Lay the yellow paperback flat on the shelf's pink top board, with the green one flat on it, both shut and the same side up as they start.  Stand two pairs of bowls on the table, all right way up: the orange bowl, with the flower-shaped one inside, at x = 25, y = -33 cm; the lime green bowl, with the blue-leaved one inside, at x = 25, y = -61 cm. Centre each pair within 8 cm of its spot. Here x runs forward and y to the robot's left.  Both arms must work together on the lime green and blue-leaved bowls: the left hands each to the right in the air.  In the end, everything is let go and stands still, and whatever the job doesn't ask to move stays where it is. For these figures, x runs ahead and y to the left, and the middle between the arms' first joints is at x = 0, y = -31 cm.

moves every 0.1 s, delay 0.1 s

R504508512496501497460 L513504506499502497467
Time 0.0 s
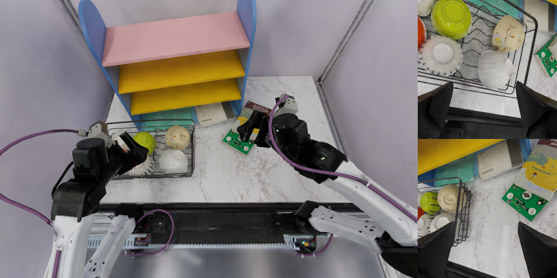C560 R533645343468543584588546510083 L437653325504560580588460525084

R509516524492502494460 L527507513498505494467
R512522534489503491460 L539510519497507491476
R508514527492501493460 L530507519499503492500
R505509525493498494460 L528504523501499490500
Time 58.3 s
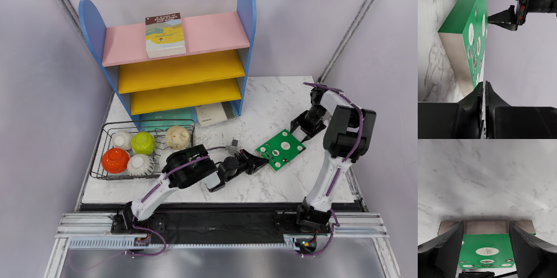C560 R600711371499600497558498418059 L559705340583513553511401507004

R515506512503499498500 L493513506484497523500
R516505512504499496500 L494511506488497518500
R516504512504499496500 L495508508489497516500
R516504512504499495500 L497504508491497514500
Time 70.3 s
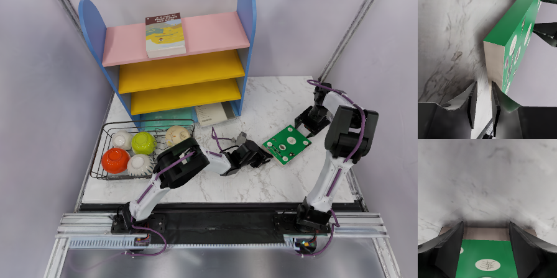C560 R608712378509599509560502420059 L564712347571551548545414525018

R480505479489502508500 L518431517512496476500
R479505479489502508500 L518432517512496476500
R480505479489502508500 L519429517514496473500
R480505479489502508500 L519429517514496473500
R480505479489502508500 L519429517514496474500
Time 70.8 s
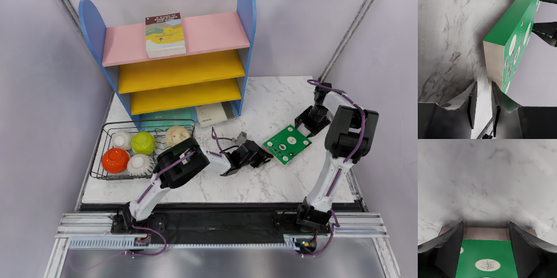C560 R608712378510599510560502420059 L565712347572550549543413524018

R479506478489502508500 L518429517513496475500
R478506478489502508500 L517428516513496475500
R478506478489502508500 L517429516512496476500
R478506478488502508500 L517429516512496476500
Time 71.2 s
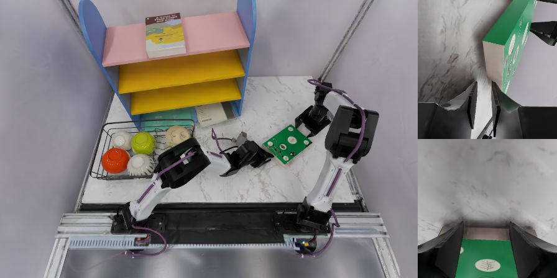C560 R608712378510599510560502420059 L565711347573548549542412524018

R478506477488502508500 L516431516512496476500
R478506477488502509500 L516431516512496476500
R478506477488502509500 L517428517514496474500
R478506477488502509500 L517429516514496474500
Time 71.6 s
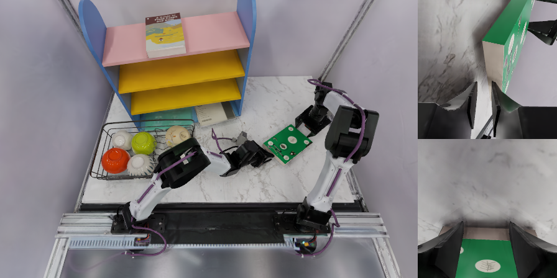C560 R608712378511599510560502420059 L565711347573547550541412523019

R477507477488502509500 L516430516513496475500
R476507476487502509500 L516430516514496473500
R476507476487503509500 L516428516516496471500
R475507475487503510500 L515431516515496472500
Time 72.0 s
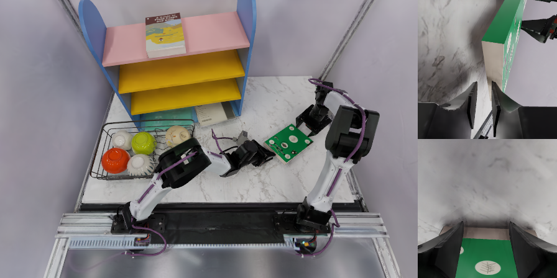C560 R610711380512599512560502420059 L567708348576540551535409520019

R474508474486503511500 L512433514515496472500
R472509472485502511500 L509436512515496473500
R472509471485502511500 L506443510514496475500
R473510470485502511500 L502460507512496479500
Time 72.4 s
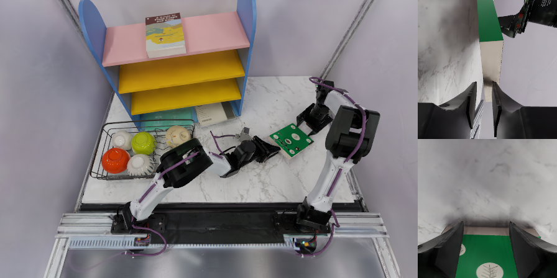C560 R609711380511599512559503419059 L571694351582516555514401508021

R476511473486501509500 L498479505509497485500
R483511478488501507500 L496495503506497490500
R491511483490501504500 L495510502504497494500
R496511487492501502500 L496518502503497496500
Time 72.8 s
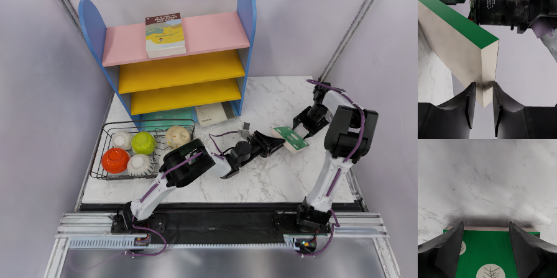C560 R603711376503600505559503419059 L572683351582492556493400496022

R500511491494500501500 L497524502503498497500
R502512493495500499500 L497528502503498498500
R505511496495500499500 L497529501501498502500
R507511498495500499500 L498529501498498506500
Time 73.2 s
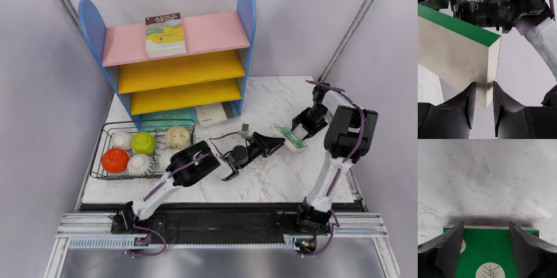C560 R602711375501600504558502419059 L571682352580479556482402490022

R509510499496500499500 L498525501496498509519
R511510500496500498500 L499522502496498510519
R514510503498500497500 L498519501496499511515
R519511508500500494500 L498517500496499510500
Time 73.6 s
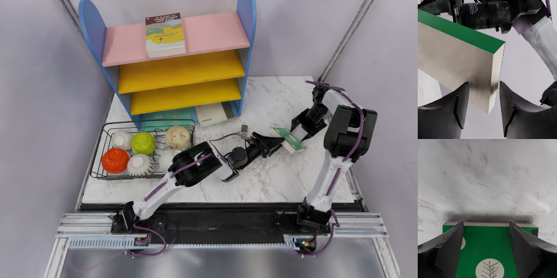C560 R600710373497600499558501419059 L571683352579478557481403489041

R521511510501500493500 L498513499496499509514
R522511511502500493500 L497510499496499509513
R523511512502500493500 L497508499497499509510
R524512513503500492500 L497505498497500508500
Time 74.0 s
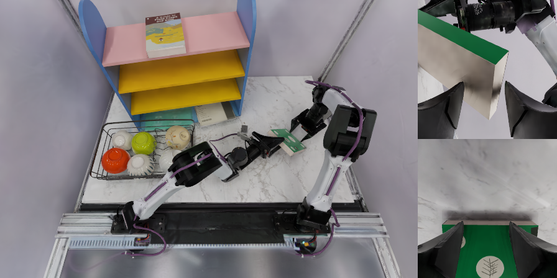C560 R600710372495600497558500419059 L571686352580481557483402490054

R524512514503500492500 L498501498498500506500
R525512514504500491500 L497499498498500505500
R525512514504500491500 L497497498499500505500
R525513514504500491500 L497497498499500505500
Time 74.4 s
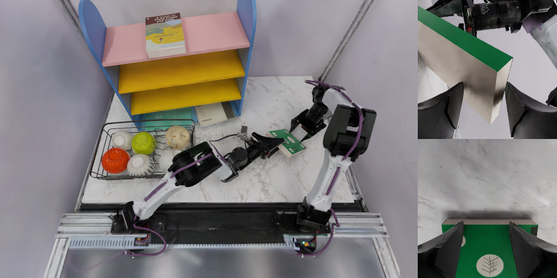C560 R599710372494600496558500419059 L571687352580483557485402491055

R524512515505500491500 L498496499499500504500
R523511514505500491500 L499491499
R519509512505500491500 L500490500
R516499515507500493500 L500490500
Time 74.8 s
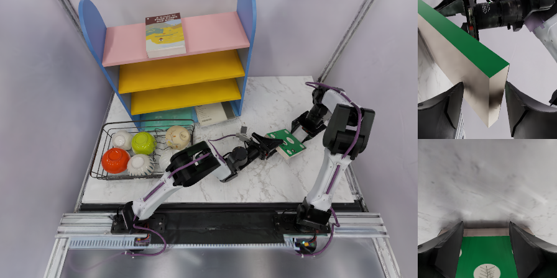C560 R601713371495600493559497419059 L570689352581489558491401493055

R513495515508500493500 L500490500501500497500
R512495514507501493500 L499491500501500497500
R511495514507501493500 L499491500501500497500
R508496512506501495500 L499492500501500497500
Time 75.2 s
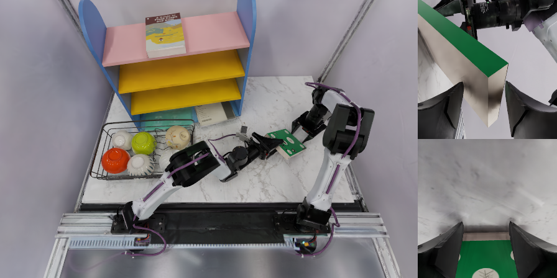C560 R603714372498600494560497420059 L570688352581489558492401493055

R505496510505501497500 L500493500
R503496508504501499500 L499495500
R500496504 L500496499
R498496502 L500496499
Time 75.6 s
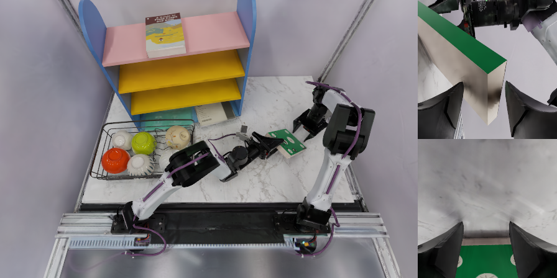C560 R605714375503600498560497420059 L570687352581488558491401492055

R497497501 L500497500
R496497499
R496497498
R496497497
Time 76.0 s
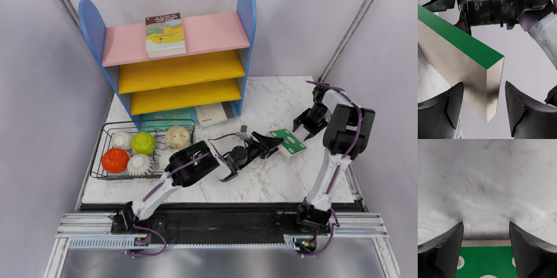C560 R606714376504600500560497420059 L570686352581486558489401491055

R496497497
R496497498
R496497498
R497497498
R498497498
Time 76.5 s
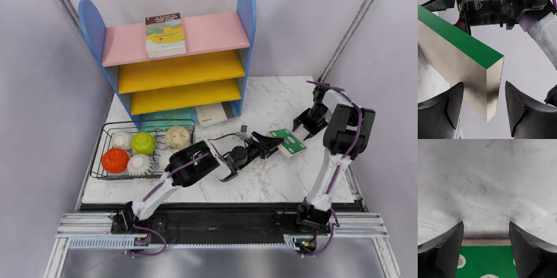C560 R605713376502600500559499419059 L570686352581486558489401491055

R499498498
R499499497
R500499498
hold
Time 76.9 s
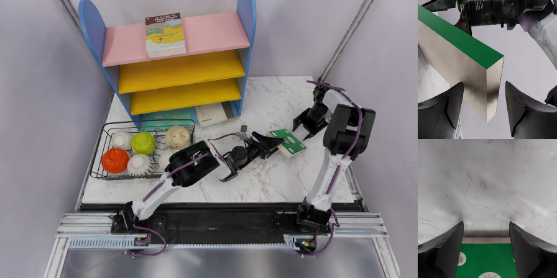C560 R605713375501600500559499419059 L570686352581486558489401491055

hold
hold
hold
hold
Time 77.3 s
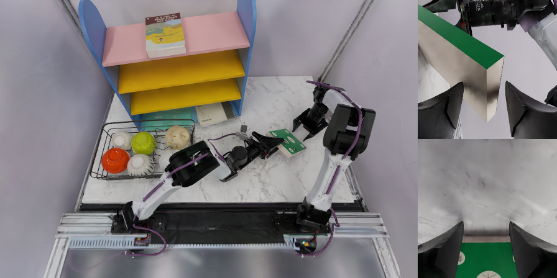C560 R605713375501600499559499419059 L570686352580486558489401492055

L501501501497500505500
L502501501493500509500
L504502503489500515500
L505503503486500519500
L505508504485500522500
L505516504483500524500
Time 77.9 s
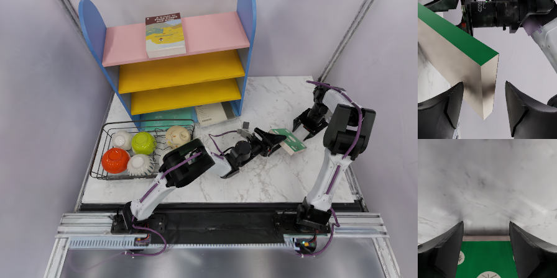C560 R605713375501600499559499419059 L572682353581497558498400499055

L506523505482500526500
L506528505482500527500
L503533503483500526486
L499537501484500524486
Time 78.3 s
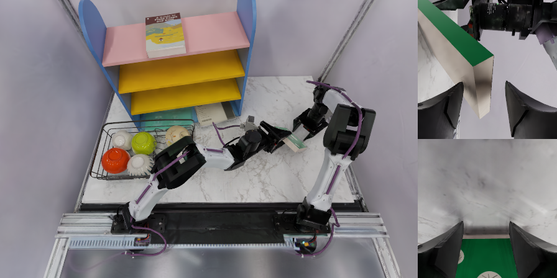C560 R605713375501600499559499419059 L576680355580520557516402512052

L495540499485500523489
L494536499487500519500
L495531500487501520500
L497527501485501521500
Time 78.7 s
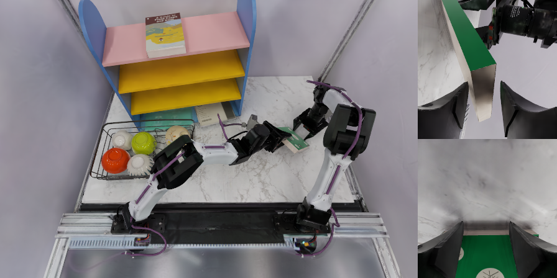C560 R605713375501600500559499419059 L576684355576536555529407522042

L497525501488501518500
L495529499490500515500
L491542495492501513500
L490547494492501513500
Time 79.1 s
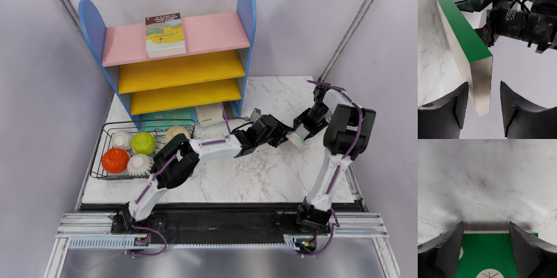C560 R605713375501600500559499419059 L577680357573544553535410526042

L492542495493501511500
L493540496494501510500
L494536497495501509500
L495530498496500507500
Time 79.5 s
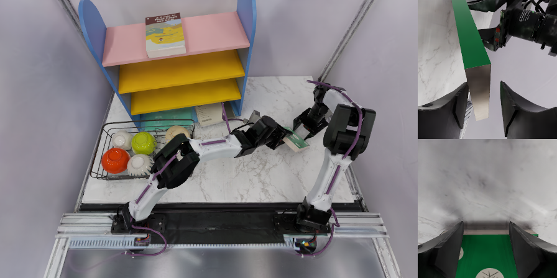C560 R605713375501600500559499419059 L576685356570550551540413529042

L497519499498500504500
L499505500
L501494501
L501492502
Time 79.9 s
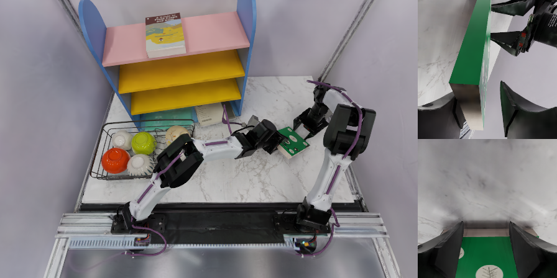C560 R605713375501600500559499419059 L575692355568556549545417532042

L501492501
L501493501
L501493501
L501493501
L501493501
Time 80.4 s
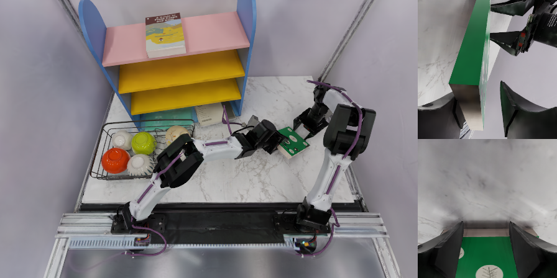C560 R605713375502600500559499419059 L575692355568555549545416532042

L501493501
L501494501
L500494501
L500494501
L500495501501500499468
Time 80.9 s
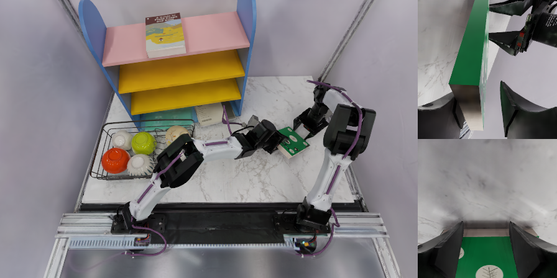C560 R605713375502600500559499419059 L575692355568554549544416532042

L500495501501500499468
L500495501500500499477
L500494501500500499489
R499501499 L500494501500500499489
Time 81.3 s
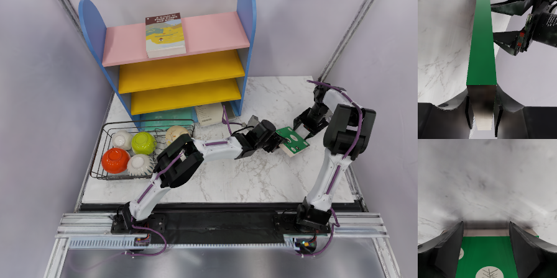C560 R605713376502600500559499419059 L575692355568554549544416532022

L501495500500500500489
L497484497504501495490
L493473494507502490490
R502494501 L488462492510502486490
R505487503 L489448492512503482490
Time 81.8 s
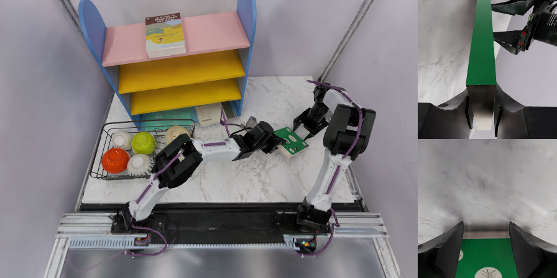C560 R605713375502600500559499419059 L572693354569553549543415531022

R506483505 L489436495512502483490
R507483506 L488427497512502485490
R507487503 L485424498511501487490
R505493500 L490436499509501490490
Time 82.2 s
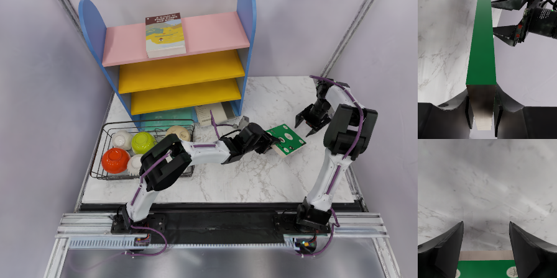C560 R606707377502600501558500419059 L565684352572545553537411526022

R505493501 L488444497508501492490
R505494501 L486453495506501494490
R506493502 L480458492505500497490
R505497501 L484465493504500498490
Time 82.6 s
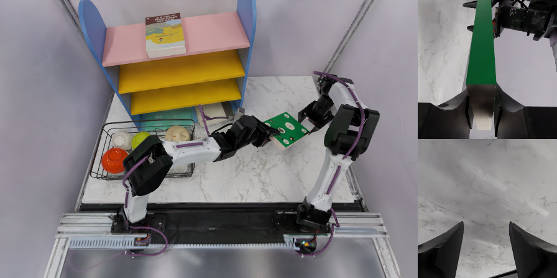C560 R608702379503600502558500419059 L559667352574537556531407521022

R504503499497499501500 L484460493504500497490
R502508498497499501500 L483459493504500497490
R501510498497499501500 L479461492503499498490
R501510499 L482469494503499499490
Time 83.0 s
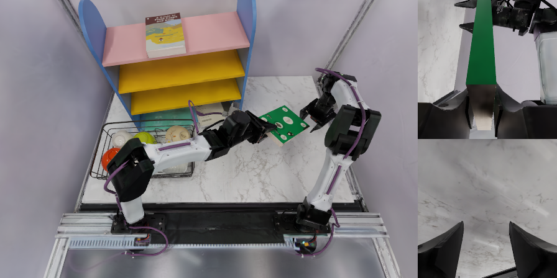C560 R609700379503600502558500419059 L554655350575533558527406519022

R501510500 L482467495503498498490
R501509500 L482467494503498498490
R502506500 L479466493503498499490
R501501501 L483472495503498499490
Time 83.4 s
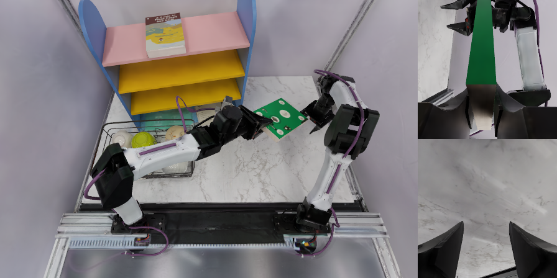C560 R609703378502600499559498419059 L547645349574530560525405517022

R501498502 L482467496504497498490
R500498502 L482467496504497498490
R500498502 L479465496503496498490
R500498501 L483470497503497499490
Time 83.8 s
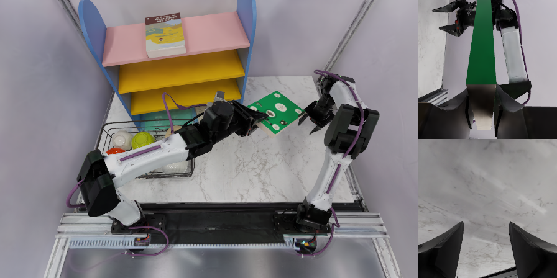C560 R609703378502600499559498419059 L542636347573527563522404515022

R500498501 L482465499504496498490
R500498501 L482461500505496497490
R500499501 L479455501505495496490
R500498501 L483457501505496496490
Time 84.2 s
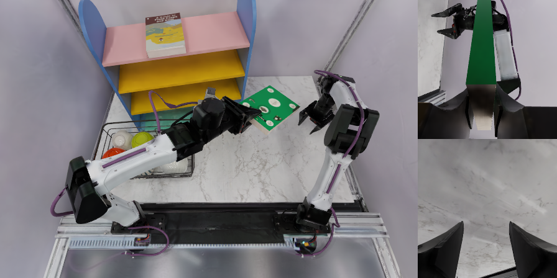C560 R609703378502600499559498419059 L535629347571526566522403515022

L481451502507495494490
L479450502507494494490
R500498501 L476450504507493495490
L481457504506494496490
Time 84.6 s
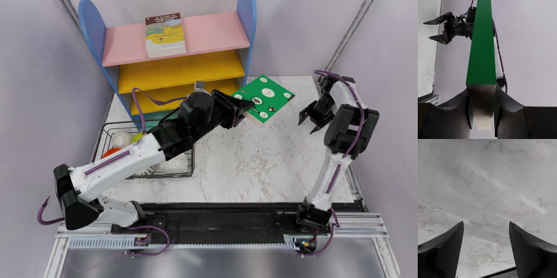C560 R609703378502600499559498419059 L528618347567521571517402512022

L479456506506493496490
L477457507506492496490
L473458509506490497490
L478463508506492497490
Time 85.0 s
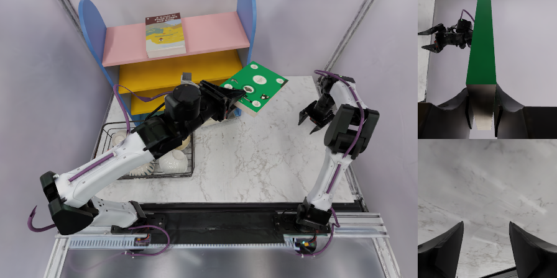C560 R609703378502600499559498419059 L520608349562516577514401509022

L475463510507490497490
L473464512506489497490
L469463515506487497490
L474467513506490497490
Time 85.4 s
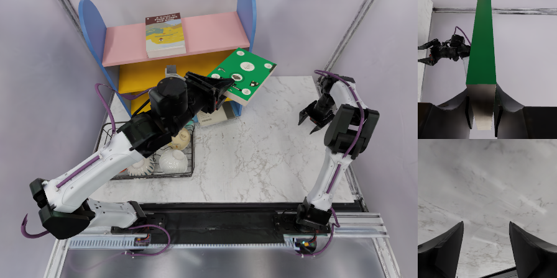C560 R609703378502600499559498419059 L512600352553512584511401507022

L472468515506489497490
L470471517506488498490
L467471521505485498490
L474475517505488498490
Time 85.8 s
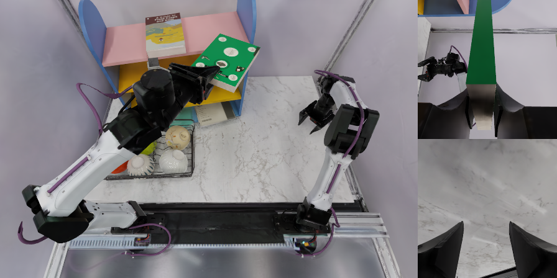C560 R609703378502600499559498419059 L502594358542508590509400504022

L473477518505487498490
L471480520504487498490
L466480525504485498490
L474481520504488498490
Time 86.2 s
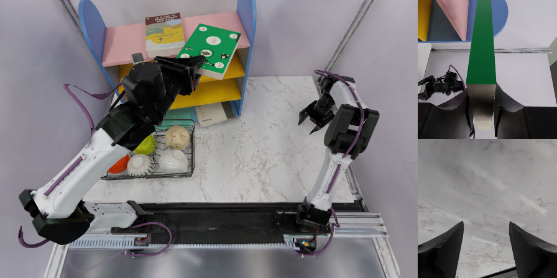C560 R609703378502600499559498419059 L492591364529505595507400503022

L475484521504487497490
L476488523503487498490
L471490528503485497490
L467492534503483497490
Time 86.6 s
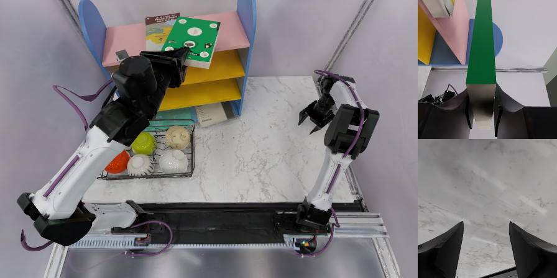C560 R609703378502600499559498419059 L483590368518504598507400503022

L467494537503482496490
L470496538503482495490
L484495530503488495490
L487500530503490495490
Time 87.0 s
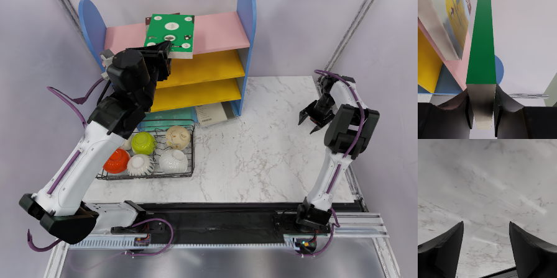C560 R609703378502600500559499419059 L469592378496505600506400506022

L490503529504492495490
L490504530504493494490
L494512530503495495490
L502519527502498496490
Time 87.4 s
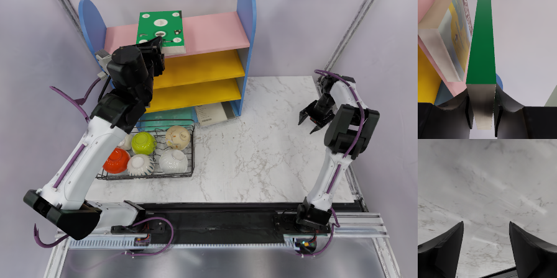C560 R609703378502600500559499419059 L464592382489503599504400504022

L508522525501500497490
L511520522501501497490
L511513520502502497490
L510510517503502497490
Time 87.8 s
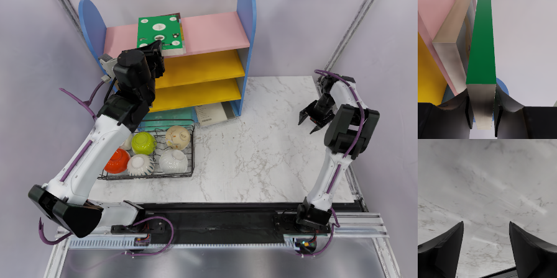C560 R609703378502600500559499419059 L463598386486505599504400505022

L509509515503502497490
L510511515503502497490
L511511514502502497490
L511510513502503498490
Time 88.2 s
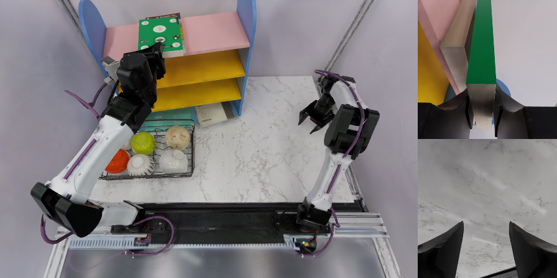C560 R609703378502600500559499419059 L462600388485503599503400504022

L510508512501503498490
L510508512501503498490
L510507511
L511507511
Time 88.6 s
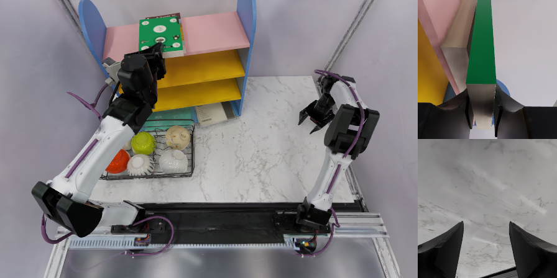C560 R609703378502600500559499419059 L462601388486502599502400503022

L511507510
L510507510
L510507510
L508506508
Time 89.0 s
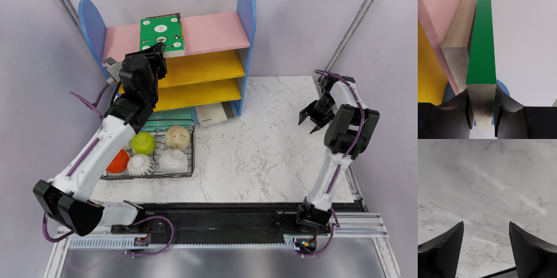C560 R609703378502600500559499419059 L464601390487502599501400502022

L505504504
L503503501
L502503499
L501503500
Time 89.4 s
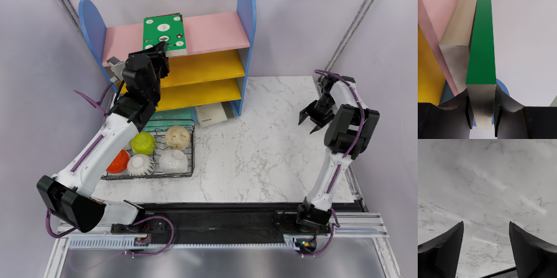C560 R609703378502600500559499419059 L465602391488501599500400501022

L500503500
L499503500
L500503500
L500503500
L500503500
L500503500
L500503500
L500503500
L500503500499499501537
L500503500499499501537
L499502500499499501531
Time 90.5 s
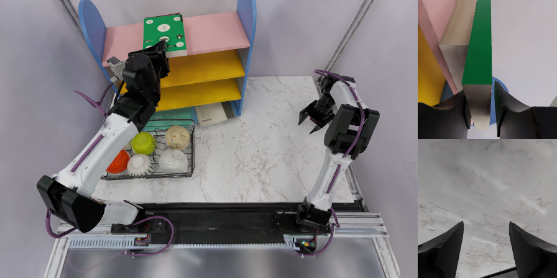C560 R609703378502600500559499419059 L465602391488501599500400501056

L499503500
L499503500
L499503500
L500502500
L502505491
L504509481
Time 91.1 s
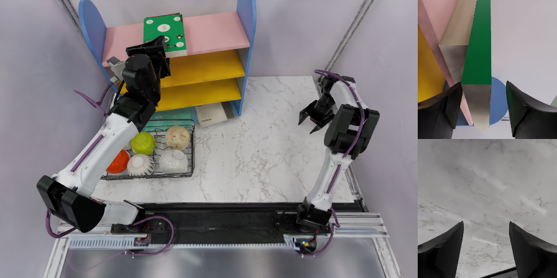C560 R609703378502600500559499419059 L465602391487501599500400501058

L507509471
L506503464
L502495466
L499496470
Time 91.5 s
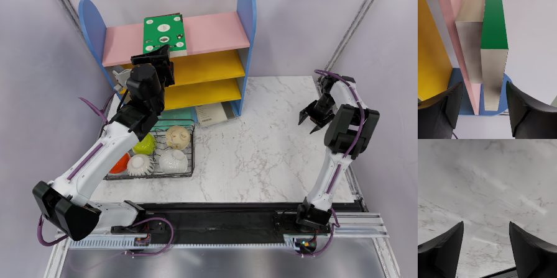C560 R609703378502600500559499419059 L468604383489502599500400502058

L497502482
L497507491498498502500
L497505497497499502460
L498502499497499502460
